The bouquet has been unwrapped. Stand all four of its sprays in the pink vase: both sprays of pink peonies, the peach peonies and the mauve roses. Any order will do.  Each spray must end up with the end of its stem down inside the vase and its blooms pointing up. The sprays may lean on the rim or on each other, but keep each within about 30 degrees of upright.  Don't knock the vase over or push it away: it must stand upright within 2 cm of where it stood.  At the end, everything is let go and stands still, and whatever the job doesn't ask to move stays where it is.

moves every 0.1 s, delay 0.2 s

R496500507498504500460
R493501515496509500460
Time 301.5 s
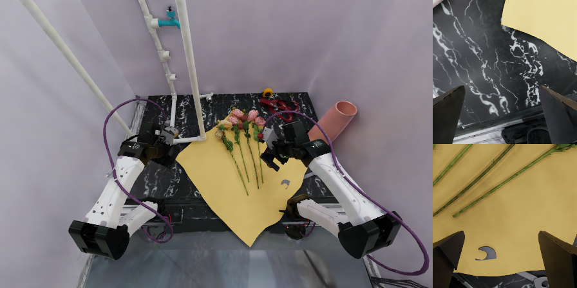C560 R559678336464584540556485582087 L438676336507587548589516458087

R487502527493516500469
R481496539494521500495
R478490548497525501500
R477489551498528501500
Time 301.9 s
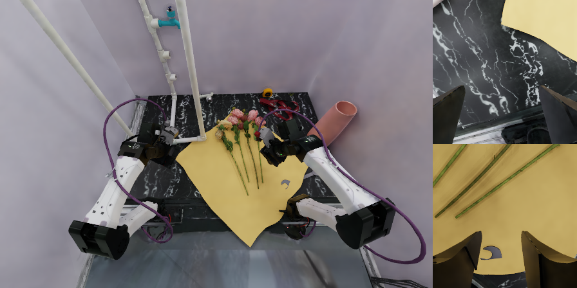C560 R558682338469589534561491579046 L438676336507587548589516458087

R478492550497529501500
R479494549497530501500
R479498547496530501500
R481501544495530500500
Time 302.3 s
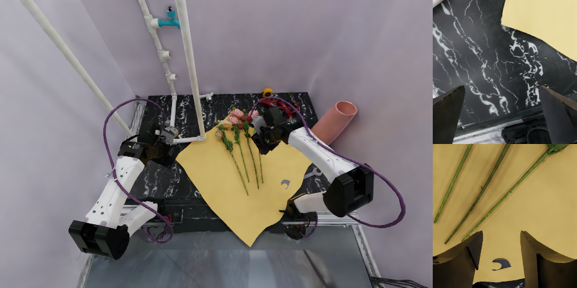C560 R551683351479592532577496563044 L438676336507587548589516458087

R482505540493529500500
R483508538492529500500
R489504524495521500500
R492506520495520499500
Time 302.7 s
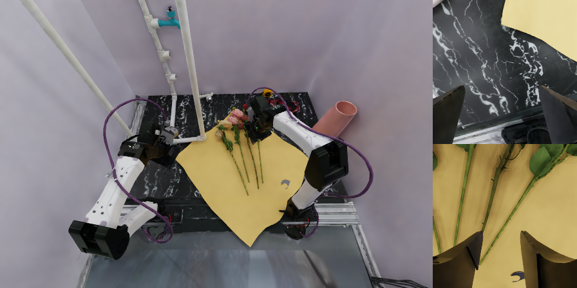C560 R545686365487595530591499541044 L438676336507587548589516458087

R494506516496519499500
R493506520496518499500
R495505515497514499500
R498506510497512499500
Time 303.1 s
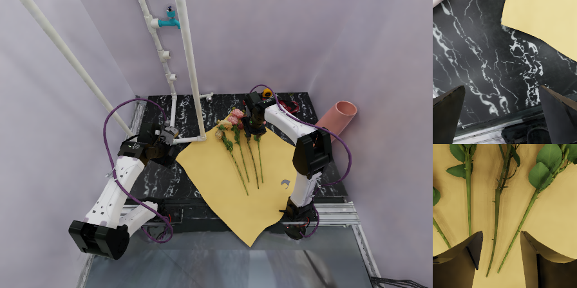C560 R542691371493597525597501524044 L438676336507587548589516458087

R499503507498511499500
R499503509499510499500
R499504510499509498500
R500504509499509498500
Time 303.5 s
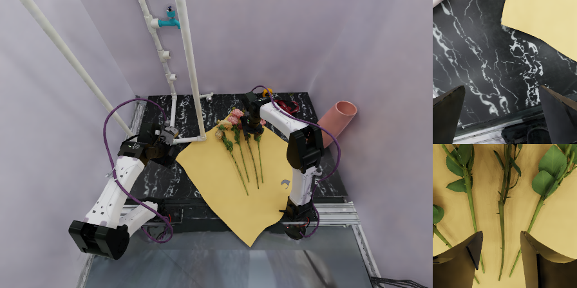C560 R540695373495598520599502514044 L438676336507587548589516458087

R500503509500508498500
R501502509500508499500
R501501509500508499500
R501498508501506499500
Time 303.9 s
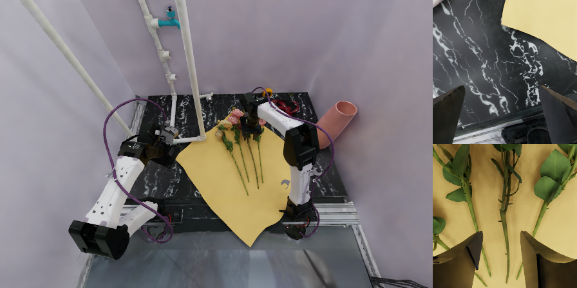C560 R540698374498598518600501508044 L438676336507587548589516458087

R502496507501505499500
R503494506502503499500
R503494506502503499500
R503494506502503499500
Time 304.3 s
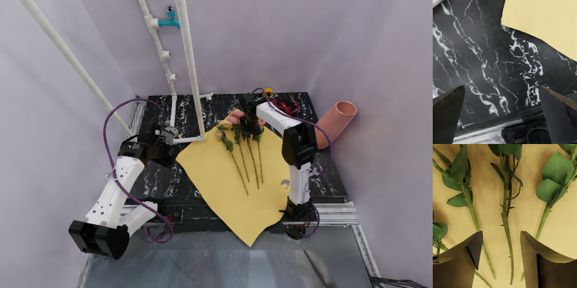C560 R539699375498599517600501504044 L438676336507587548589516458087

R503495506502502499500
R503497504
R503500502
R503501500
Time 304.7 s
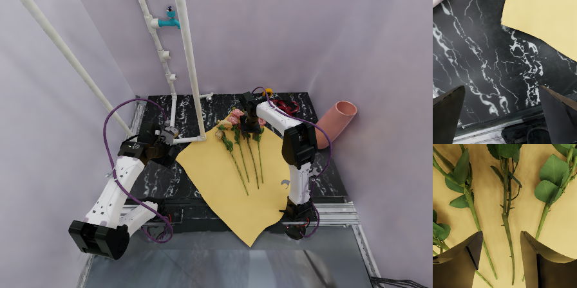C560 R539698376499598519600501503044 L438676336507587548589516458087

hold
hold
hold
hold
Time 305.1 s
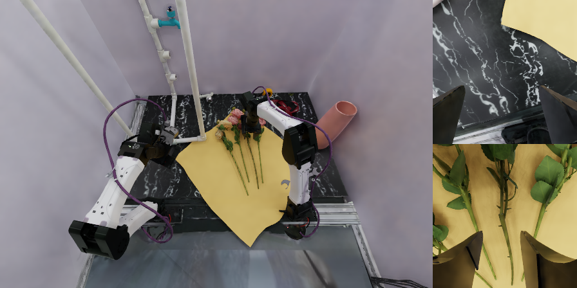C560 R540698377500598519600500502044 L438676336507587548589516458087

R499514503
R499524505
R499532507
R499528505
R500525504
R499521505
R499520504
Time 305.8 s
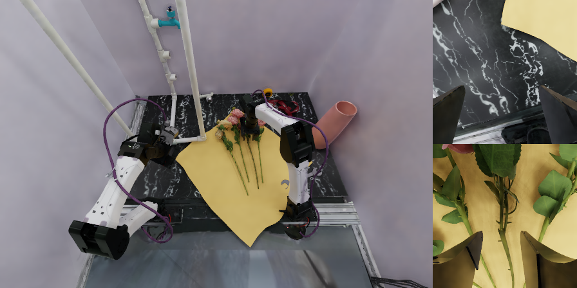C560 R540704378500598517600500501044 L438676336507587548589516458087

R500521503
R500520501
R500518501
R500516501
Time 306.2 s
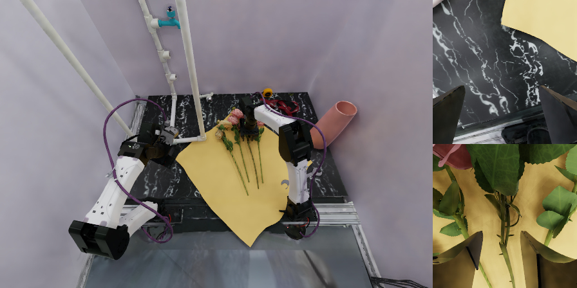C560 R539708379500598518600500501044 L438676336507587548589516458087

R501516501
R501515500
R501513499
R501510498
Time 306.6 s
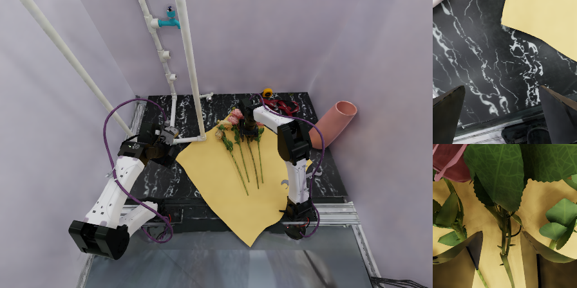C560 R539711380500598519600500501044 L438676336507587548589516458087

R501509497
R501509497
R501509497
R501509497
R501509497
R501509497
R501500496499499500460
R500492493499499500460
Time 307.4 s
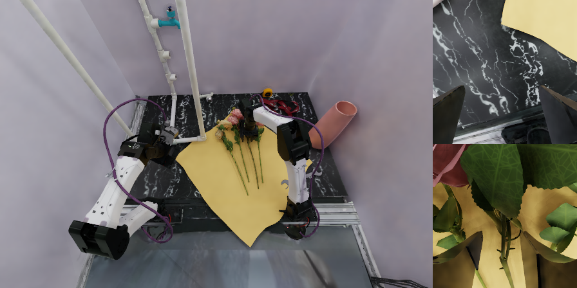C560 R539712381500598519600500501044 L438676336507587548589516458087

R500493493499499500470
R499493493
R499490493
R499487494
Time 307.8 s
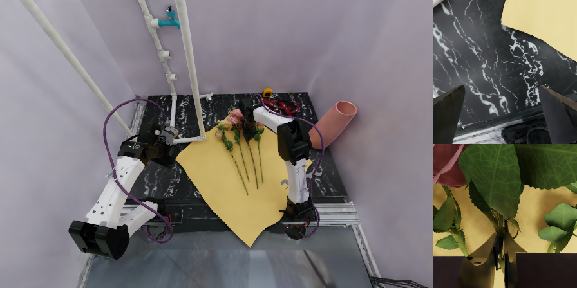C560 R540712381500598519600500501005 L438676336507587548589516458087

R500473493501499500497
R501458493
R504435494507500500497
R507413495514501500497
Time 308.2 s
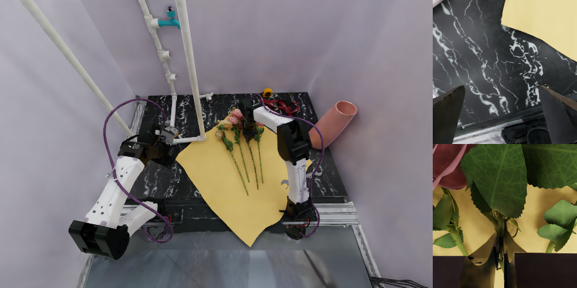C560 R540712379501599517600499501004 L438676336507587548589516458087

R505422497515501501498
R509417497519502500498
R511420495521502499498
R517418491522503498498
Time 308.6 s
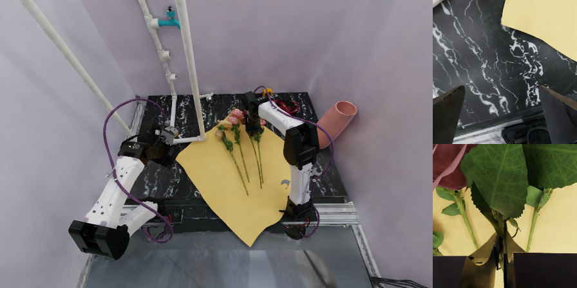C560 R542695378502597525600498500004 L438676336507587548589516458087

R521411488525503498498
R526411486526504498498
R528415484525504497498
R531421483524504496498
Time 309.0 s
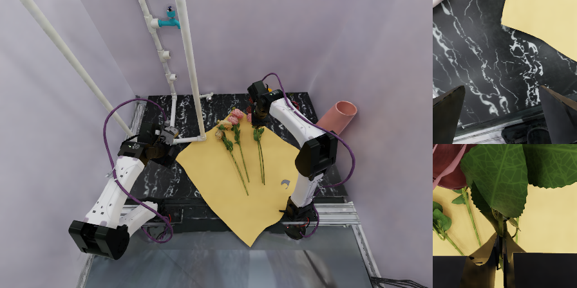C560 R547673378503590544600498496004 L438676336507587548589516458087

R534425483523504495498
R537424485524504495498
R540420486526504495498
R543417486527504496498
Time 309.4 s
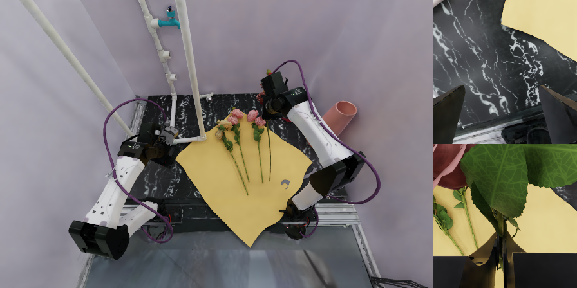C560 R553653374506579561600498492003 L438676336507587548589516458087

R531434490522502497498
R531433491523502497498
R532432492524502497498
R538423492527502497498
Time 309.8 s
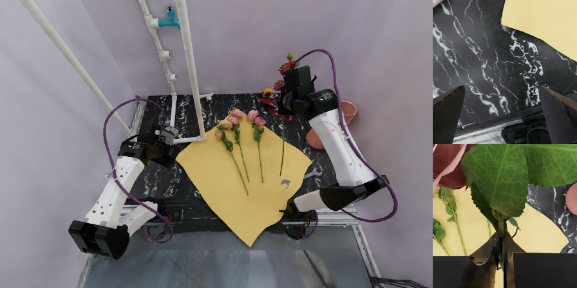C560 R566633370512564576599497487003 L438676336507587548589516458087

R529432494524501498498
R530426492527501498498
R530426491527499498498
R539422492529500498498
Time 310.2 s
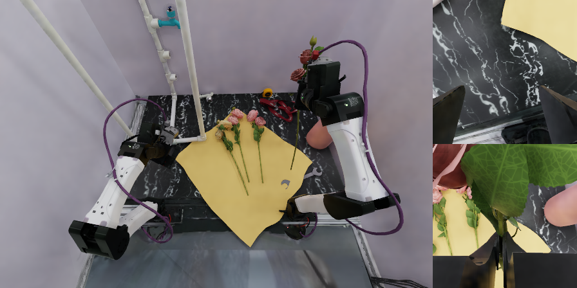C560 R577619368518551584598496482003 L438676336507587548589516458087

R528433493525498498498
R525429492527496498498
R526427493528495497498
R537421493531496496498
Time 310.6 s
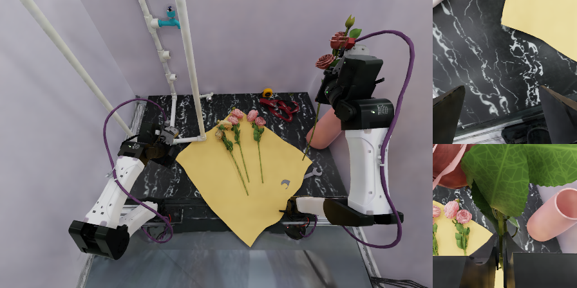C560 R591605366525536590597497475003 L438676336507587548589516458087

R525432494527496496498
R521430495528493494498
R522427497529492493498
R539423500532494492498
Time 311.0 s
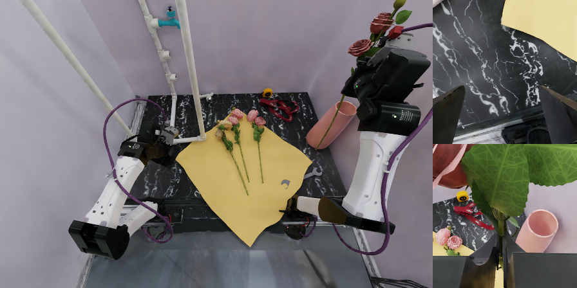C560 R606593365530521593595502469003 L438676336507587548589516458087

R547421505534496491498
R535434516528492491498
R525445522521490492498
R517451522516489492498
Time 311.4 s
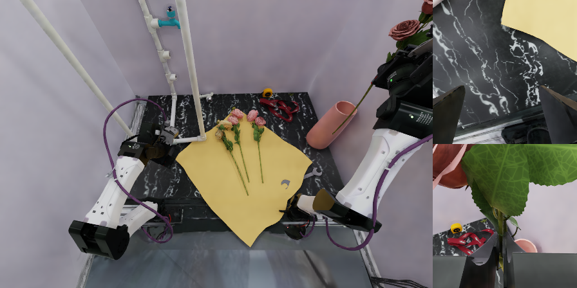C560 R624580364536500593593507464003 L438676336507587548589516458087

R508455514514491492498
R502461512512492493498
R498467511511493493498
R497469512510494493498
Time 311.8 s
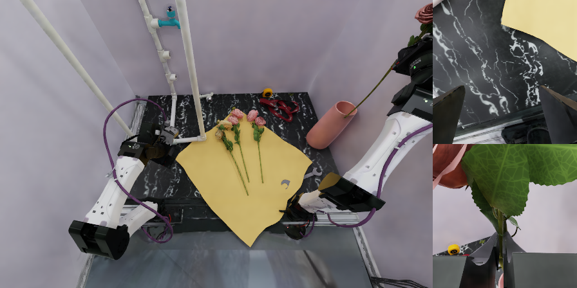C560 R636574372533491594594509468003 L438676336507587548589516458087

R499473511509496493498
R499472509509497493498
R497472507509497493498
R495471505509497493498
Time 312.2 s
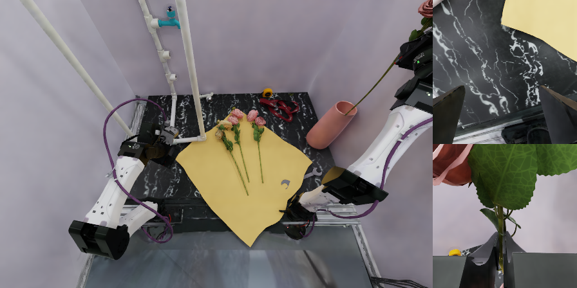C560 R638573377530489595595510471003 L438676336507587548589516458087

R494471504509497492498
R494471504509497492498
R494471504509497492498
R493470502509497492498
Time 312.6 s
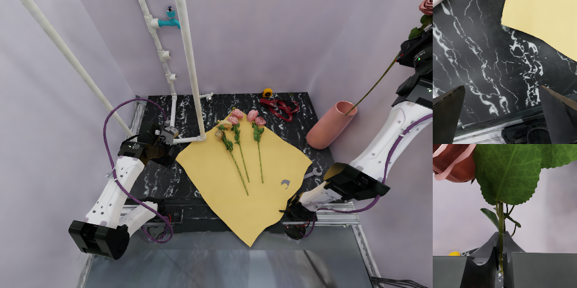C560 R641573380530489595595511471003 L438676336507587548589516458087

R491470500509497492498
R489470497509497492498
R488470496509497492498
R488470496509497492498
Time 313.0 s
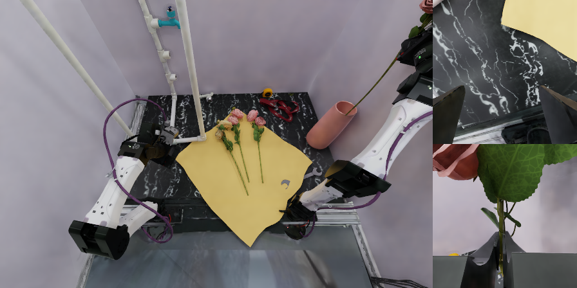C560 R642574382530489595595511471003 L438676336507587548589516458087

R488470496509497492498
R488475496508497493498
R490482497505498495498
R493490498503498497498
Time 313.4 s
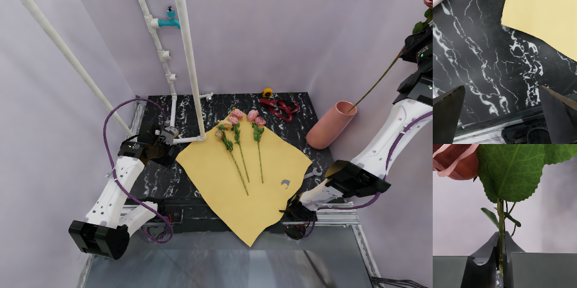C560 R642570381529484594596509472003 L438676336507587548589516458087

R495496497
R495498498
R497500498
R498502498
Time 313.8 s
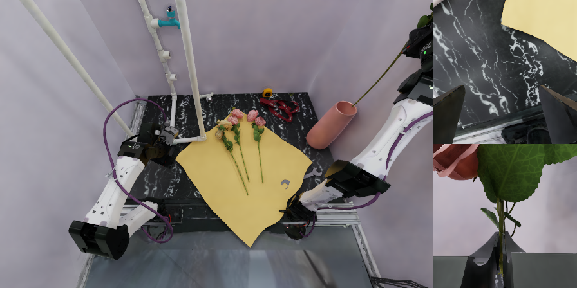C560 R641566381527479594596507474003 L438676336507587548589516458087

R498502498
R499503499
R501505501
R502507503
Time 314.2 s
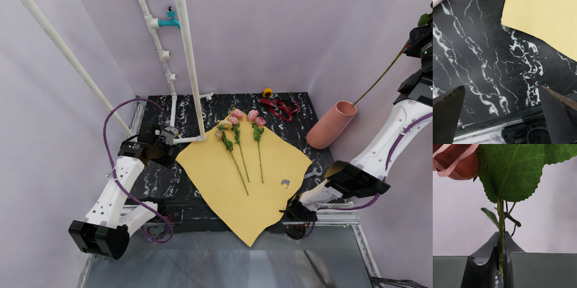C560 R639565380526478594596506474003 L438676336507587548589516458087

R503508504
R503507504
R503505503
R503505502
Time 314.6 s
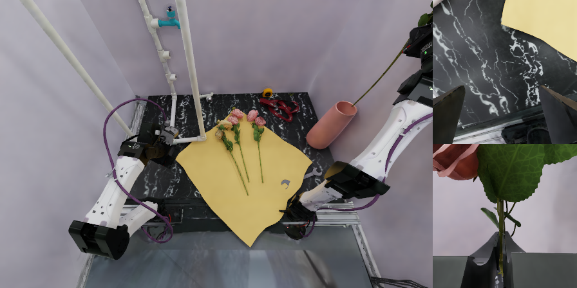C560 R639565380526478594597506475003 L438676336507587548589516458087

R503505502
R503505502
R503505502
R502504502
R502503501
R502501501
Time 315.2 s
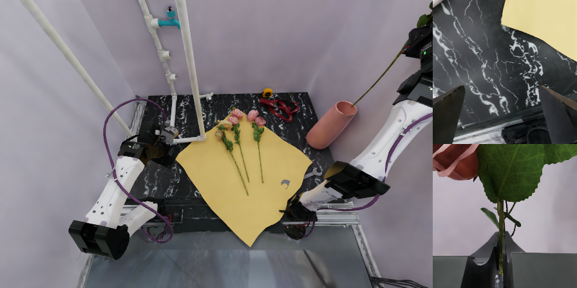C560 R639565380526479594597506475003 L438676336507587548589516458087

hold
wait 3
R502502505
R501504509
R501508509
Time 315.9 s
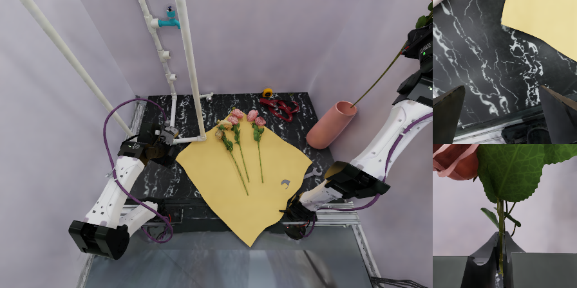C560 R639566381526480594596507474003 L438676336507587548589516458087

R501511509
R502516505
R499513498503502497498
R494510491505502495498
